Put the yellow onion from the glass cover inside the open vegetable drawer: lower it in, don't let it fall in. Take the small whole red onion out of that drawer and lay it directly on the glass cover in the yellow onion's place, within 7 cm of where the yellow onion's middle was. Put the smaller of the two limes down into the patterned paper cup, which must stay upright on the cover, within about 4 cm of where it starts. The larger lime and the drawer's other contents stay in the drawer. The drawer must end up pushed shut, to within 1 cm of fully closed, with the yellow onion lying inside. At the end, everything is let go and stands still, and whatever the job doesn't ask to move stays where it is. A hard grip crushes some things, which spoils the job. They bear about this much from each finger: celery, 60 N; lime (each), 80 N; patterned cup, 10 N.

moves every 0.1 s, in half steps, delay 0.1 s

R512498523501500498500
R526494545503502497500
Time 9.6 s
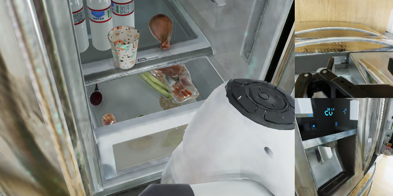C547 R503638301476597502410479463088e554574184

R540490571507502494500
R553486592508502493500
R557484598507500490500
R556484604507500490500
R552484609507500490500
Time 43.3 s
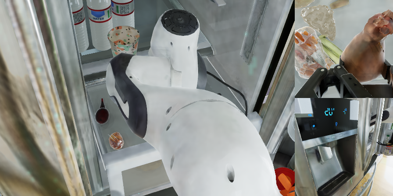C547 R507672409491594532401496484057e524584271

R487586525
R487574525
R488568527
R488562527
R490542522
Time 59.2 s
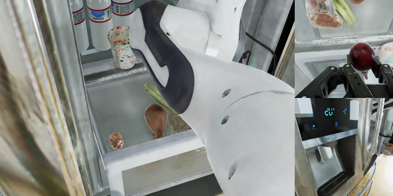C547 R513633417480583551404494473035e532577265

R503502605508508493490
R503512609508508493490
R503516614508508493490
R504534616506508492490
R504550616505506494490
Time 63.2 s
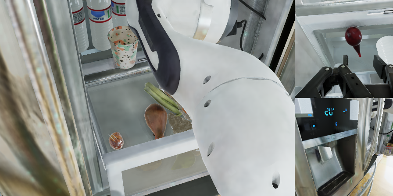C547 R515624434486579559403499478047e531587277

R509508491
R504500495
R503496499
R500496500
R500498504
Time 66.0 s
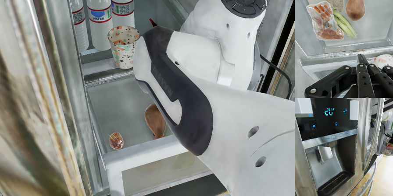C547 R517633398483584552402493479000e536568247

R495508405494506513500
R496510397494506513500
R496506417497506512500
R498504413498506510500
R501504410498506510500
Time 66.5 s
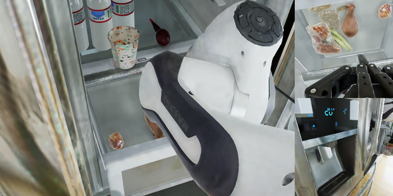C547 R518636384480585549403489480000e539565234

R503508401498506510500
R501504419499504508500
R509504416499504508500
R515504413501504507500
R523506405501506507500
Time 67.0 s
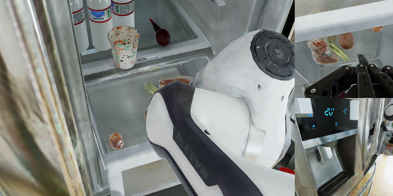C547 R520639369478586547403486481000e542564222

R521502424502504505500
R527500420
R531502417
R537506409
R531502426
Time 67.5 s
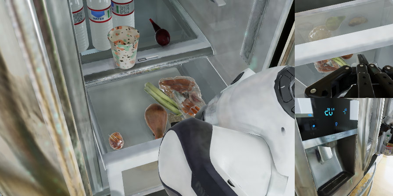C547 R523642355477585547403483482000e546565209

R526524444
R520548461
R519558473
R513572491
R505574504
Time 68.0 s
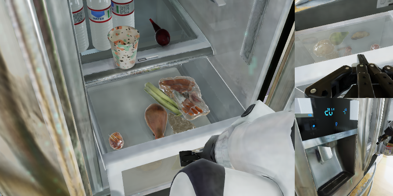C547 R526650346477585547403484482000e548567201

R498568514
R491554535
R486540555
R483518567
R482502573
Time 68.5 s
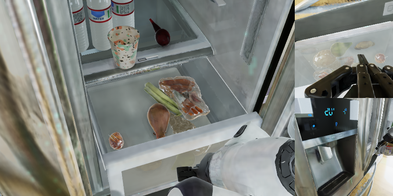C547 R525663347478585548403485482000e548566208

R483490576
R485486577
R484486574
R485486572
R485488572
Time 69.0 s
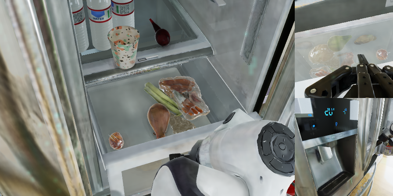C547 R522663355478585548403485482000e546564217

R483488571
R482488578
R480488583
R475488599
R469490611
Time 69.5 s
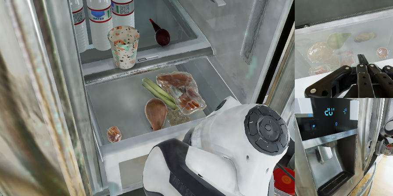C547 R520663363478585548403485482000e543564226

R465490625
R462490632
R467490621
R466490623
R465490625
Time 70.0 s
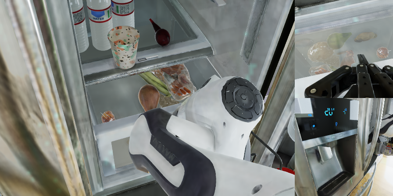C547 R515663378478585548403485482000e537566239

R467490617
R465490620
R462492623
R462492617
R461492621498504505500
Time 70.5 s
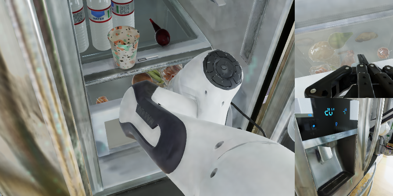C547 R510663393478585548403486481000e531571251

R459492624498504505500
R466492605498504505500
R466494603499504506500
R468494600499504506500
R470494590498504505500
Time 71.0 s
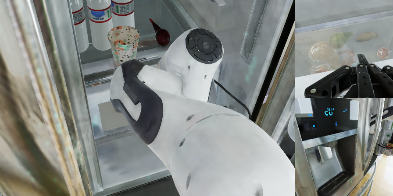C547 R505663407479585548403487481000e526577263

R473494584497504507500
R479494565497504507500
R485494548499504506500
R491494535499504506500
R492494527497504507500
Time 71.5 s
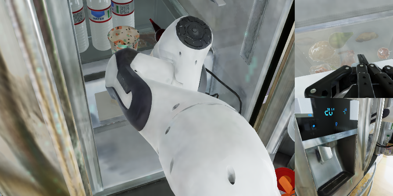C547 R502663416479585548403487481000e524582270

R494494524497504507500
R494494524497504507500
R495494522499504506500
R494494519
R501488492
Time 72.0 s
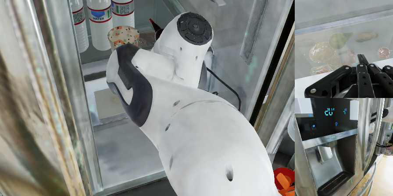C547 R502663417478586547403484482000e524583271

R510482469
R519458449504500500500
R527432426505498498500
R528396423506494496540
R527372426506490492540
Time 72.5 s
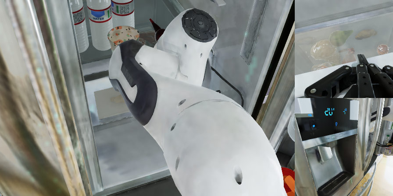C547 R503658416477584548403483483002e525581269

R524368432505486489540
R522378437503486488540
R518406447500488489540
R514430456498490490540
R511462466498492490540
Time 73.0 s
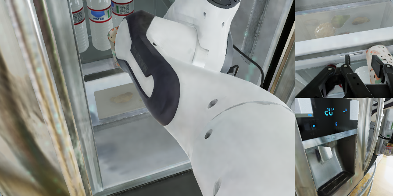C547 R506634411477583551404487477046e530574259

R508486473497494492538
R507502475497496492528
R507506475497496492519
R506506476499496493510
R506504476498498495500
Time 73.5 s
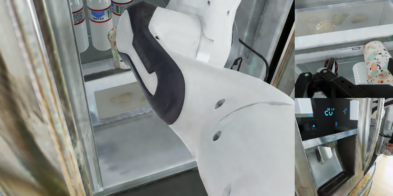C547 R507630410477583551404489475088e530573257

R506504476
R504504477
R502502481
R500500485
R500498491
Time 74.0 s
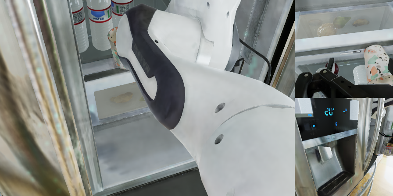C547 R507631407478584550404490474088e531572256

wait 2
R499502506
R499502506
R499500506
R499500508
R499500508
R499500508
R499500508
R499500508
R499500508
R499500508
R499500506
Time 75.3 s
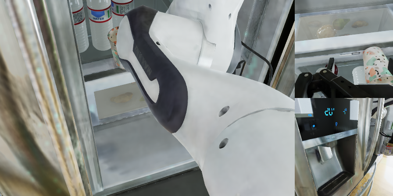C547 R508631406478584550404490474088e531572254

R499498506
R500498504
R498496504
hold
hold
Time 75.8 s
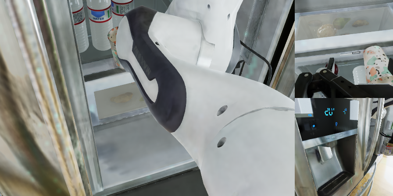C547 R507631407478584550404490475088e531572255

hold
hold
hold
hold
hold
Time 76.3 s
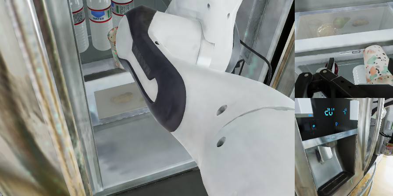C547 R507631407478584550404490475088e531572255

done
